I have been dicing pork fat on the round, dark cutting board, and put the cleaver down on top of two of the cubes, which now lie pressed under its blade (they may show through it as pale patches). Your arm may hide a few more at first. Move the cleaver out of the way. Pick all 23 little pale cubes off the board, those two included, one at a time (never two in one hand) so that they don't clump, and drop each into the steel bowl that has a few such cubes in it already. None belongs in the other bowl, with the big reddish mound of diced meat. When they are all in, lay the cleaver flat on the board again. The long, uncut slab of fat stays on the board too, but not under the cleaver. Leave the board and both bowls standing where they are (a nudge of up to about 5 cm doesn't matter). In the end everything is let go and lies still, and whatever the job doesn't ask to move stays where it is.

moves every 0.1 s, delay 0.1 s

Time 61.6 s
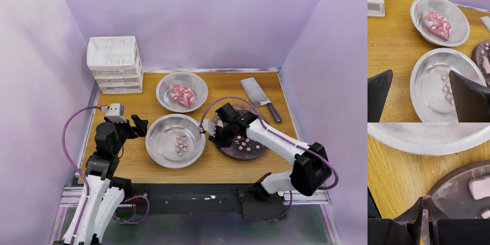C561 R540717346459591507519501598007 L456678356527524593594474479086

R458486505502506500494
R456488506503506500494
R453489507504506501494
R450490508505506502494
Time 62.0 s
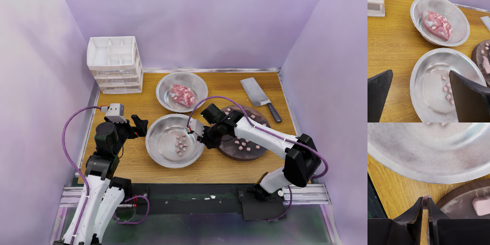C561 R528717345461592504520504598007 L456678356527524593594474479086

R449492509505506503494
R450495510506506503494
R449497510506505504494
R449501509506505504494
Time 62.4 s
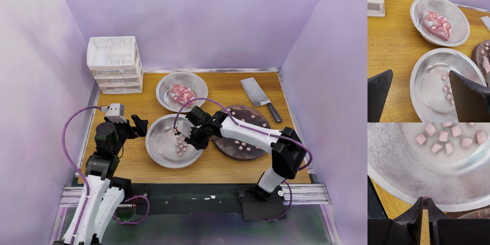C561 R516719344462593504521504598007 L456678356527524593594474479086

R449503509506505505494
R461498509506505505494
R464499510506505505494
R467498510506504505494
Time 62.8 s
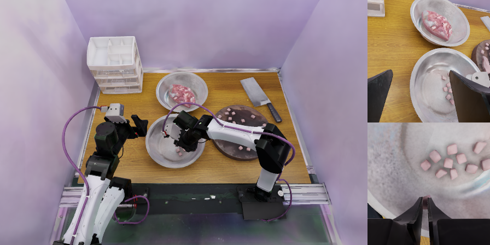C561 R505724343463593505521504598007 L456678356527524593594474479086

R465500510506504505494
R471498508505503505494
R475498507505503505494
R477495509506503505494
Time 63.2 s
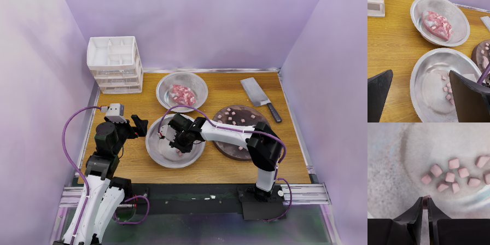C561 R501728344462593505522503598007 L456678356527524593594474479086

R477496508506503505494
R478497507505503504494
R479497507505503504494
R479496507505503504494
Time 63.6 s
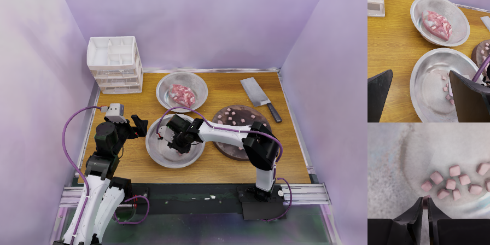C561 R498731344462592505522503597007 L456678356527524593594474479086

R479495507506503505494
R479494507506503505494
R481492507505503504494
R484492507505503504494
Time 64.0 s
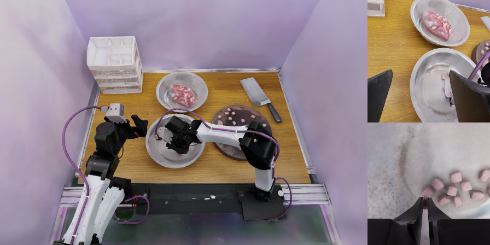C561 R496733344461592506522503597007 L456678356527524593594474479086

R486492506505503503494
R486489506505502503494
R486489506505502503494
R487489506505502503494
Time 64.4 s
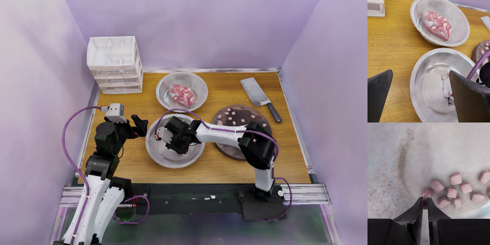C561 R496733344461592507523503597007 L456678356527524593594474479086

R488490505504502503494
R492493504503502502494
R496496503
R498499502
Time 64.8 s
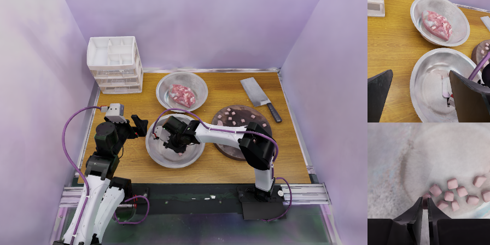C561 R493731345459591510524500597007 L456678356527524593594474479086

hold
hold
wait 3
R500500500500499501528
R500500500500499501528
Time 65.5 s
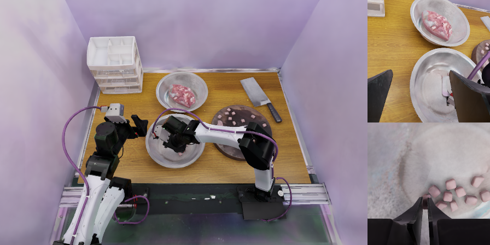C561 R493730346459590511525499597008 L456678356527524593594474479086

R500500500500499500524
hold
R502500499
R502500499
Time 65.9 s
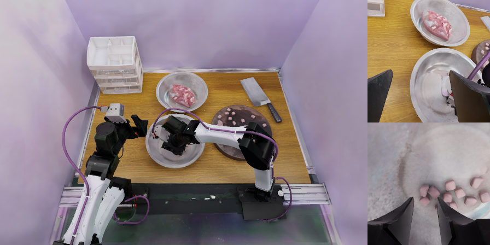C561 R492730346458590512525499597034 L456678356527524593594474479086

R502500499
R510491503499504499500
R518481506499509499500
R530472512499513499500
R540462516499516500500
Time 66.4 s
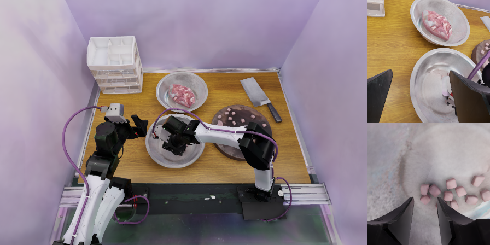C561 R494730346460591511526500597034 L456678356527524593594474479086

R547460521500518500500
R551466520500519499500
R554480515498518497500
R556490511496518495500
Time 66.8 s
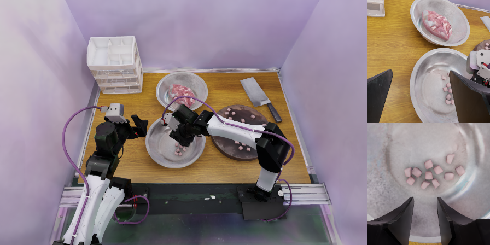C561 R503717354458589519540499592034 L456678356527524593594474479086

R558496511495518495500
R558495512496518495500
R557495512497518496500
R556495511497518497500
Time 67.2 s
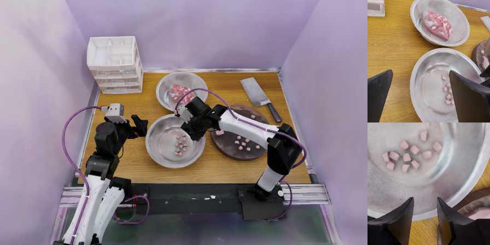C561 R517714360463590524554500584034 L456678356527524593594474479086

R555497511497518497500
R555500510497517497500
R555502510497517497500
R555505509496517497500
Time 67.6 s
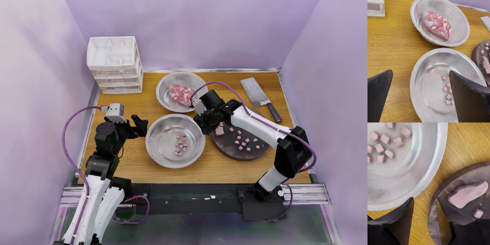C561 R532712366468590529567500574034 L456678356527524593594474479086

R554506509496517497500
R553508509497516497500
R551512507497516497500
R550514507497516497500
